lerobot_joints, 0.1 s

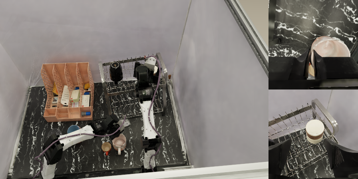R joints 4 102 136 -51 23 11, 462 -330 465, 90 -34 -27, -36 -93 -5, 89. L joints -58 115 94 -34 6 8, 241 -127 120, 21 -55 -81, -93 -36 0, 7. Camera -320 -183 1419, 57 -5 -82, -8 -100 0
{"right_j1.pos": 4.1, "right_j2.pos": 102.3, "right_j3.pos": 135.6, "right_j4.pos": -51.1, "right_j5.pos": 23.3, "right_j6.pos": 11.0, "right_grip.pos": 100, "left_j1.pos": -58.3, "left_j2.pos": 114.6, "left_j3.pos": 94.1, "left_j4.pos": -34.2, "left_j5.pos": 5.9, "left_j6.pos": 7.5, "left_grip.pos": 8}

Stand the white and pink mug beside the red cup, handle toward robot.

{"right_j1.pos": 3.4, "right_j2.pos": 104.2, "right_j3.pos": 135.2, "right_j4.pos": -54.3, "right_j5.pos": 24.3, "right_j6.pos": 10.7, "right_grip.pos": 100, "left_j1.pos": -58.4, "left_j2.pos": 115.3, "left_j3.pos": 92.6, "left_j4.pos": -30.8, "left_j5.pos": 6.6, "left_j6.pos": 8.2, "left_grip.pos": 0}
